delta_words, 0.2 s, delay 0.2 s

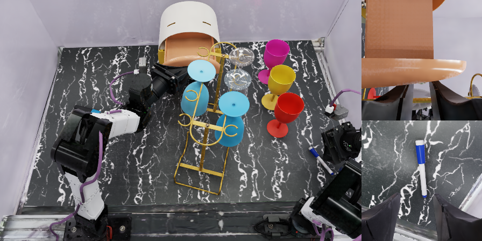R 446 859 378, -21 88 43, 92 2 40, 47. L 0 742 623, 60 1 80, 0 -100 2, 22. Camera 951, -3 86 51, 100 3 0

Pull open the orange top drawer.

R close 1 L near 4 tipaway 0 close 22
